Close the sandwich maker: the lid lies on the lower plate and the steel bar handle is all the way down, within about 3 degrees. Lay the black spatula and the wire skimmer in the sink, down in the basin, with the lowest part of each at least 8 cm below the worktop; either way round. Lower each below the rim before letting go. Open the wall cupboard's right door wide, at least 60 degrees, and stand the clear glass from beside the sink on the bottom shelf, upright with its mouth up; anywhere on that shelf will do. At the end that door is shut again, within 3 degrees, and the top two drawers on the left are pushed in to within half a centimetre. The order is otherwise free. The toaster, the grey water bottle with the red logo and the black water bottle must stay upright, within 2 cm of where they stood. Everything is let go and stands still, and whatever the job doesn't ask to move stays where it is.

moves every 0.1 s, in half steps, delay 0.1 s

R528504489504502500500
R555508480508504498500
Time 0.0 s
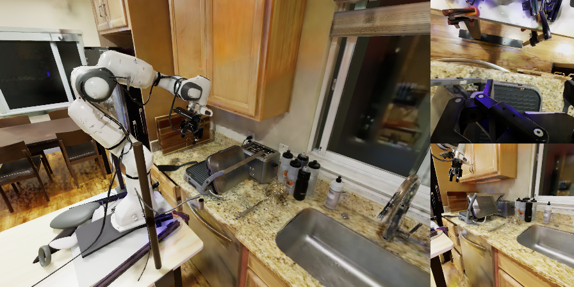C526 R460618497471595489425485565084e390527428

R579512470511506499500
R598514463513506498494
R604514462513506498494
R605512464510506497495
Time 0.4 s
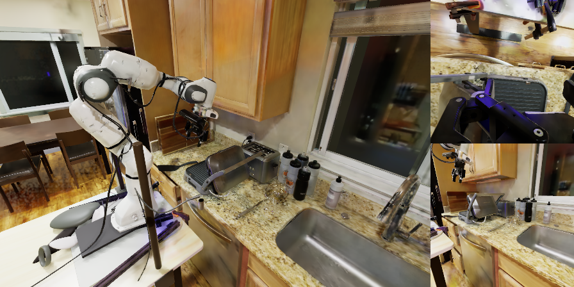C526 R468619493471596495428481566080e393527429

R605510464510506497500
R607510463510504497500
R607510463510504497500
R607510463510504497494
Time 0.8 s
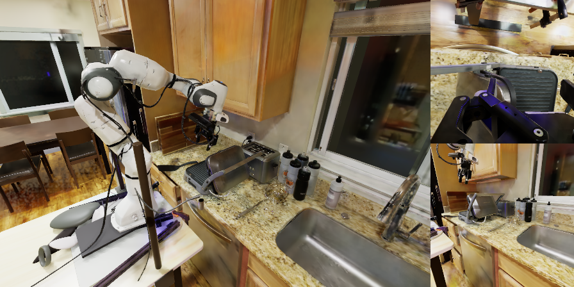C526 R482621488472596502430478568078e398525433

R608510465512506496494
R604510467512506496495
R605510468513506498500
R604510471515506499500
